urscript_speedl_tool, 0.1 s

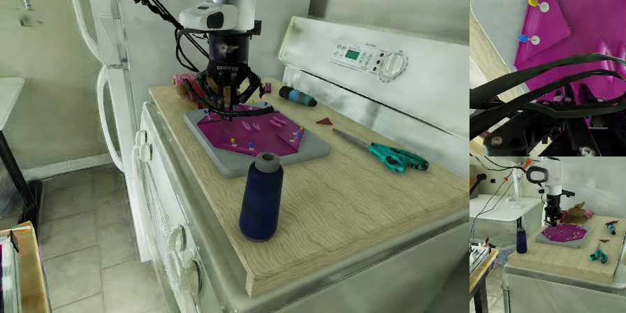R -6 229 539, -1 100 2, 100 1 -8, 14. Camera 348, 2 53 85, 100 -5 0

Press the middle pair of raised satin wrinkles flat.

speedl(in_tool([0.052, 0.100, 0.009, 0.00, 0.00, 0.00]), a=5)
rq_move(216)
